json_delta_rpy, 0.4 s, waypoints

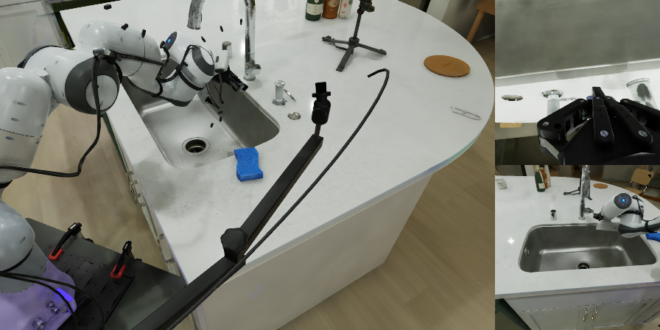R 843 -229 853, 56 -47 -68, 70 71 9, 0. Camera -184 -617 1522, 67 24 -70, 34 -94 0

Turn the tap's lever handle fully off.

{"arm": {"position": {"x": 28.4, "y": 25.9, "z": 14.0}, "rotation": {"roll": -5.4, "pitch": 1.6, "yaw": 6.3}}}
